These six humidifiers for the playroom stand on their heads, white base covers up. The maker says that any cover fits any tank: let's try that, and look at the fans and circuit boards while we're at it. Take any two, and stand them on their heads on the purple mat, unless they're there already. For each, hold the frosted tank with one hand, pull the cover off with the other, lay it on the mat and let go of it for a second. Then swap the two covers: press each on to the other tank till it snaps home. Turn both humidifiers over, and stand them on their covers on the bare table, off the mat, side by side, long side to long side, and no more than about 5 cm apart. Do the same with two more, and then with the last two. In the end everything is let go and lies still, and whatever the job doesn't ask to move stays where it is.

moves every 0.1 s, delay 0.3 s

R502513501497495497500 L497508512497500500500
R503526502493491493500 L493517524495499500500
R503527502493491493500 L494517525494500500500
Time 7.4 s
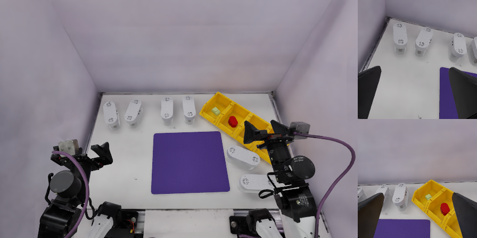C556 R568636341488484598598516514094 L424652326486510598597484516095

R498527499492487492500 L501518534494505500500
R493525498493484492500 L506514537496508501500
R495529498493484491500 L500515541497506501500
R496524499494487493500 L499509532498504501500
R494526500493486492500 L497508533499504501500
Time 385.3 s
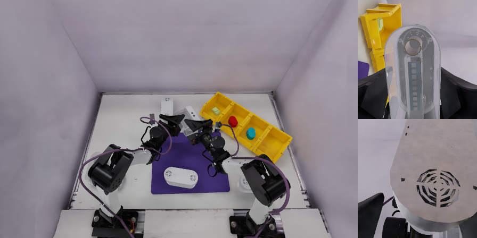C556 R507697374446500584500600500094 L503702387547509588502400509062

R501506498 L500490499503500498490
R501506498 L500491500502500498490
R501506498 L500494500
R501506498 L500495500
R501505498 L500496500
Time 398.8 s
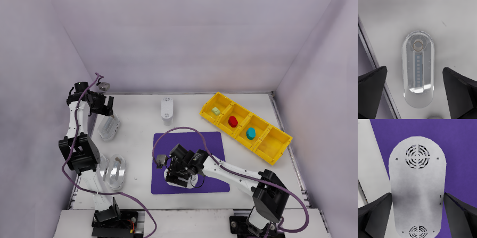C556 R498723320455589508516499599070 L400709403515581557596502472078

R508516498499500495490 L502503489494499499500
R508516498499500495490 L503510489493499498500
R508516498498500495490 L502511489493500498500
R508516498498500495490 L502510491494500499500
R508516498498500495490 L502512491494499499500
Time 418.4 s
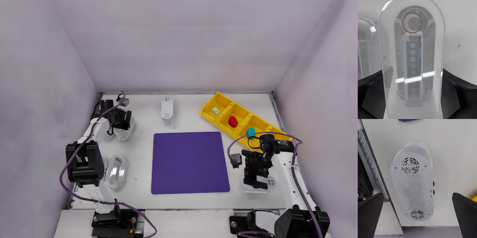C556 R581713316474597498511505599094 L423725392514580558597502475061

R511501484500497496500 L501517482493503499490
R511501485500498496500 L501516484494503499490
R510501485500498497500 L502511488495502499490
R509502485499497497500 L503505492497502499490
R507501485498498497500 L503502495498501498490
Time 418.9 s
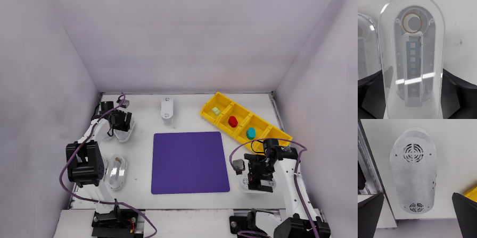C556 R585714314480598501506500600094 L423728390514581556597502474061

R504501487497499498500 L503502496
R502500488497500499500 L503501497
R501500489497501500500 L501501498
R501500489496501500500
R501500488496502500500
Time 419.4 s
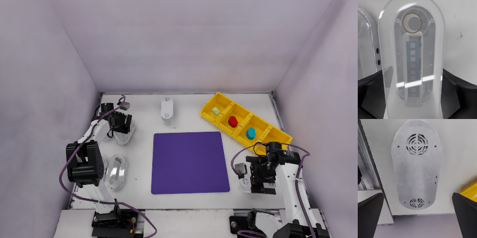C556 R588715313483598503502497600094 L423730388516583554596500472061

R500500489496502500500
R499500489496501501500
R499500492497501501500
R499500494
R499500497
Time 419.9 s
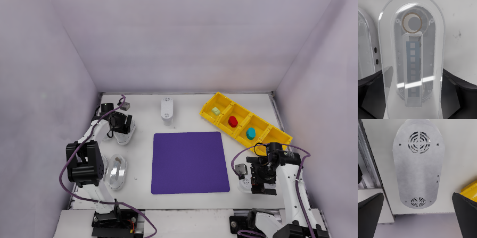C556 R588715312484599503502498600094 L423730388516583553596499472061

hold
hold
hold
hold
L500502500
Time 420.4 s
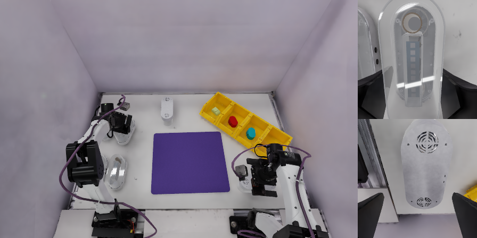C556 R588715310483599500503500600094 L423730388516583553596499472061

L500504500
L500507500
L500507502
L500506504
L500504506
L499503506502500501519
L499501506502500501519
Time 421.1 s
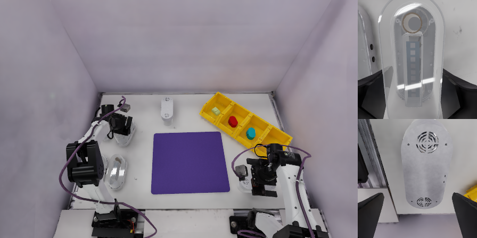C556 R588715310483599500503500600094 L423732386516584552596499472061

L499501506502500501518
L500503503
L500494501
L500485500
L500464500
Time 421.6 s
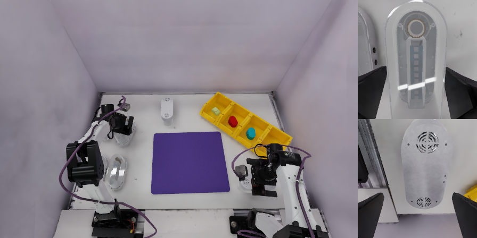C556 R588715310483599500503500600094 L423731388516583554596500472078

L500443500
L510431506502498500500
L519429506503497500500
L532449506502495500513
L541469508501494500513
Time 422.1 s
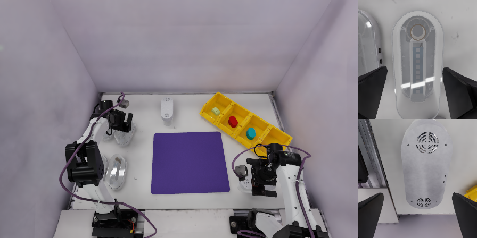C556 R588715310483599500503500600094 L423721391516582555596500472078

L543485510501493501510
L529493507500493501500
L525495514501491502500
L526497519502490502500
L533497525503490502500
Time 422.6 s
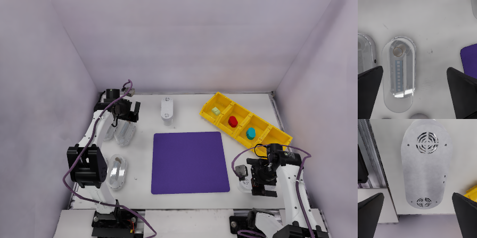C556 R588715310483599500503500600094 L438708395517579560597499474089

L528497519503492502500
L529494521505492502500
L528493523506491502500
L533491529507490502500
L528493524506492502500
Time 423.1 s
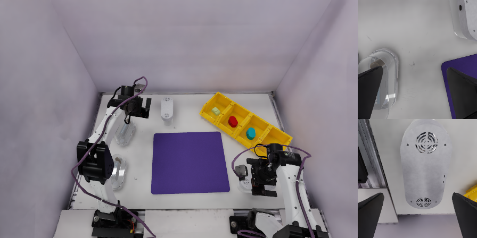C556 R588715310483599500503500600094 L449708400515578561598498479089

L530495522506492501500
L529495522506491501500
L534493527507490502500
L528494522506491502500
L529501519505491502500
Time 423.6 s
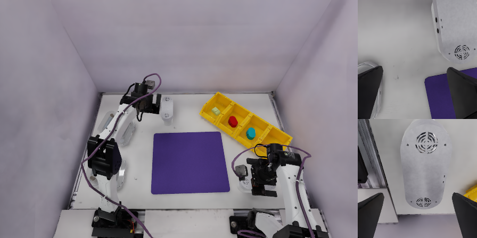C556 R588715310483599500503500600094 L460708407511575565599499484089

L526507516504491502500
L526507519505490502500
L524508516504491503500
L518511511504492503500
L510511508504493503500
